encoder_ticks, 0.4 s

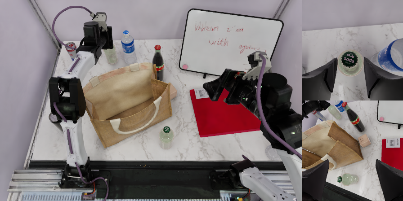R joints 20 48 75 -46 -5 27, 228 -184 372, 85 41 -33, 25 -86 -45, 85. L joints -4 125 105 -5 0 1, 627 258 167, 90 -7 -44, -8 -100 0, 48. Camera -157 -1 970, 48 4 -87, 1 -100 -4
2273,2597,2896,1528,1996,2355,85,1999,3472,3239,1994,2051,2054,48

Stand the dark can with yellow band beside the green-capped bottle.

2273,2597,2896,1528,1996,2355,85,2011,3307,3105,1949,2049,2052,50
